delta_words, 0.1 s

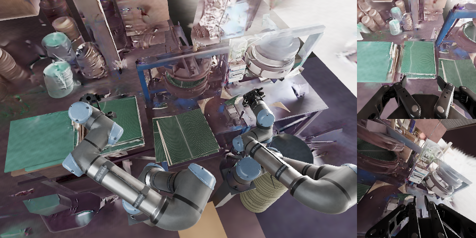R 439 946 775, 6 47 88, 82 -52 23, 28. L -384 836 524, -12 88 45, 96 -1 27, 88. Camera 1261, 0 85 53, 100 0 0

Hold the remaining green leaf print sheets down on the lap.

R left 61 up 44 near 20 tipaway 4 cw 2 tipright 4 close 1 L right 0
